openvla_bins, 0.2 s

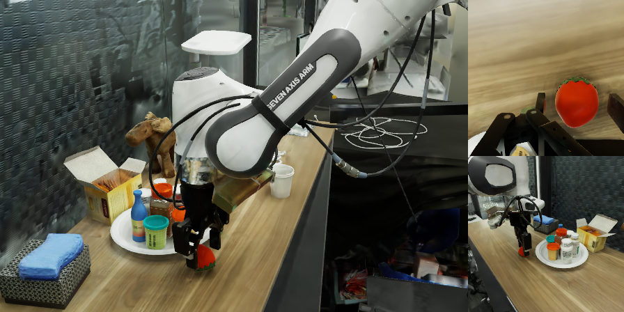R -55 183 924, 1 92 40, -54 34 -77, 64. Camera 569, 0 -92 -40

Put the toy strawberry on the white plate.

128 128 128 127 127 129 156
